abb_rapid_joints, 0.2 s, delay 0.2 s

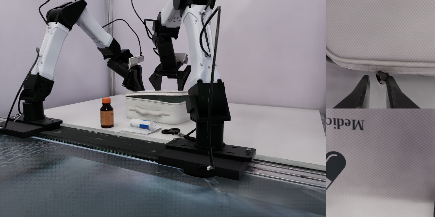R joints 43 112 90 -47 18 40, 338 -36 108, 46 1 -89, 0 -100 0, 85. L joints -7 115 78 -32 57 79, 413 135 88, 10 -86 -50, -98 1 -21, 11. Camera -570 -490 237, 87 46 -19, 47 -88 0
T_ROB_R: MoveAbsJ [42.6,111.8,89.9,-47.5,18.1,39.6], vmax, fine, tool0;
T_ROB_R: g_MoveTo 85.0;
T_ROB_L: MoveAbsJ [-6.8,115.4,77.6,-31.6,57.1,79.1], vmax, fine, tool0;
T_ROB_L: g_MoveTo 11.2;

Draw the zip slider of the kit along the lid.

T_ROB_R: MoveAbsJ [42.6,113.1,88.8,-47.7,17.2,39.9], vmax, fine, tool0;
T_ROB_R: g_MoveTo 86.0;
T_ROB_L: MoveAbsJ [-7.2,107.5,66.3,-25.7,55.8,79.2], vmax, fine, tool0;
T_ROB_L: g_MoveTo 7.9;
